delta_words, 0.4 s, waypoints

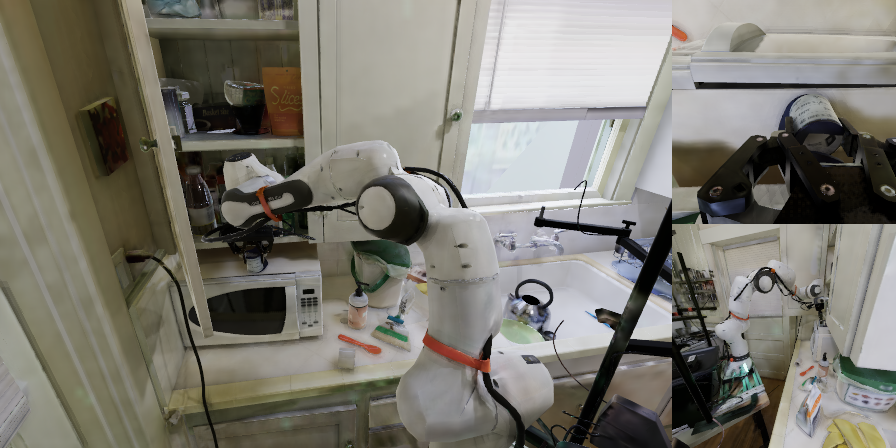R -255 524 889, -2 98 19, -100 0 -10, 48. Camera 824, 0 41 91, 100 0 0

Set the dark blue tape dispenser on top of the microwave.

R right 1 down 2 away 4 tipaway 1 cw 1 tipright 1 close 39
